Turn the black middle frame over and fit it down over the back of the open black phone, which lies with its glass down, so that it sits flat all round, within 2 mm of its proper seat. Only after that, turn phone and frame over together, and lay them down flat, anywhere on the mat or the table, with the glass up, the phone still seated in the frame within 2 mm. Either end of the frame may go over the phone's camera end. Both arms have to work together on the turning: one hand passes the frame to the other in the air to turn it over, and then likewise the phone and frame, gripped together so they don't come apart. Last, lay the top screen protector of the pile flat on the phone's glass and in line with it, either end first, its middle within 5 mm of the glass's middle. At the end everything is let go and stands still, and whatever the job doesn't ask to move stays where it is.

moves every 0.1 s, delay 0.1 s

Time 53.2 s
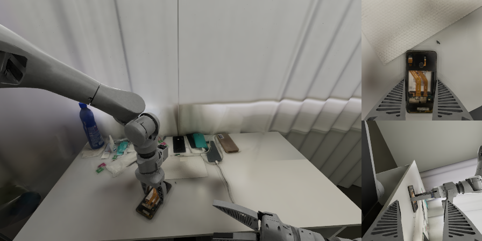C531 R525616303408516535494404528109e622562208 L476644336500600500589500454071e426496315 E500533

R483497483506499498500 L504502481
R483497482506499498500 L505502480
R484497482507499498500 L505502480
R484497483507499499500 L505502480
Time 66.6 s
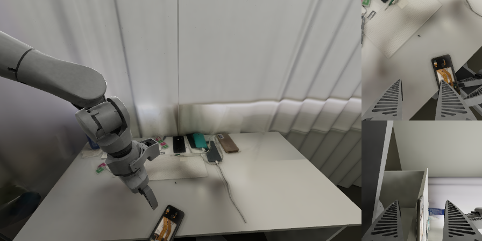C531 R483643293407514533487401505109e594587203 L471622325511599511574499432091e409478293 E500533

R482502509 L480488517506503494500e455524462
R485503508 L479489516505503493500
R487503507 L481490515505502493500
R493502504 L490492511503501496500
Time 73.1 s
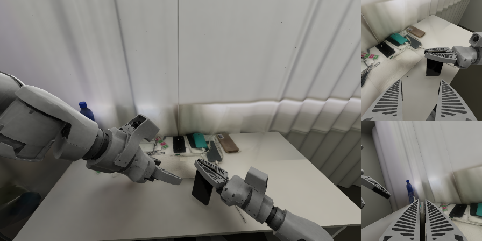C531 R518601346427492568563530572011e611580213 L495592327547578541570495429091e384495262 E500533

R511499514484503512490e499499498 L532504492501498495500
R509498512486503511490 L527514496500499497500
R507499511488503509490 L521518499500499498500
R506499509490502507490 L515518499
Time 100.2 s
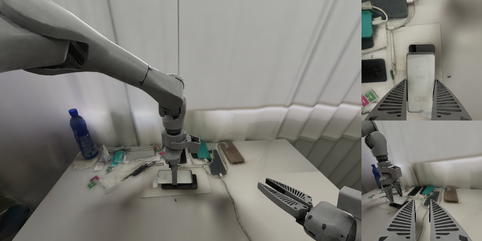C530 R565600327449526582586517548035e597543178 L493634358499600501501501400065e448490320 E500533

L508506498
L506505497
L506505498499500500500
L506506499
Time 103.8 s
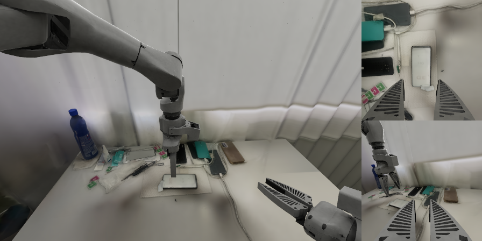C530 R565600327449526582586517548035e597543178 L492619358500600500501500400081e444482316 E500533

hold
hold
hold
hold
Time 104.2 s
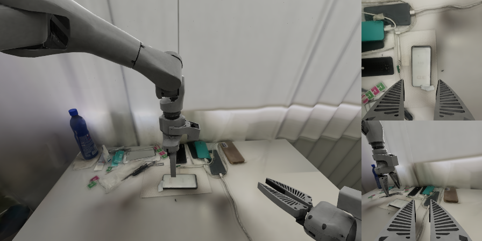C530 R565600327449526582586517548035e597543178 L492618358500600500501500400081e444482316 E500533

hold
hold
hold
hold
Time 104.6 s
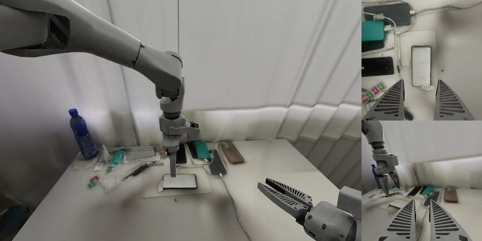C530 R565600327449526582586517548035e597543178 L492618358500600500501500400081e444482316 E500533

hold
hold
hold
hold
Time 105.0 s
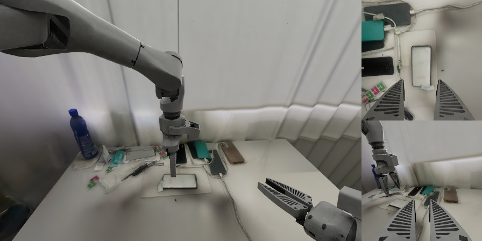C530 R565600327449526582586517548035e597543178 L491618358499600500501500400081e444482316 E500533

done
